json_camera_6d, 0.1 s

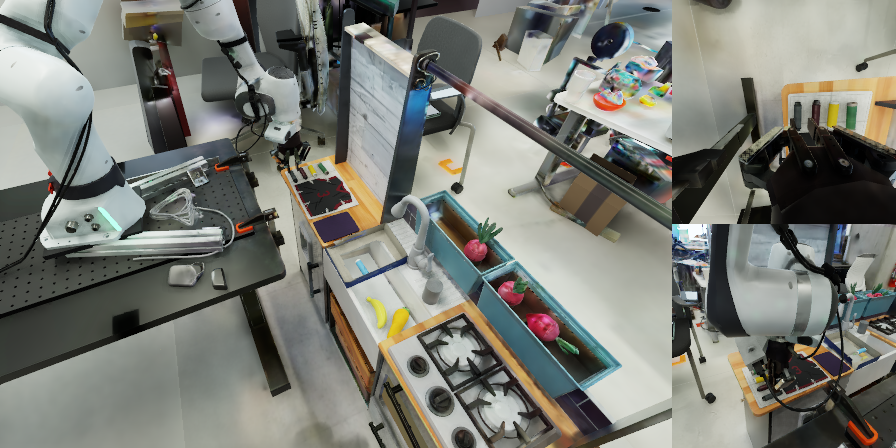R -149 -193 1208, 0 63 78, 92 -29 24, 24. Camera 811, 0 -68 -74
{"arm": {"position": [-0.149, -0.193, 1.208], "rotation": [-0.381, -0.722, 0.578, 0.925, -0.294, 0.241], "gripper": 0.024}}

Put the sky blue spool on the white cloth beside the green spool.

{"arm": {"position": [-0.136, -0.193, 1.158], "rotation": [-0.394, -0.708, 0.586, 0.919, -0.291, 0.266], "gripper": 0.034}}
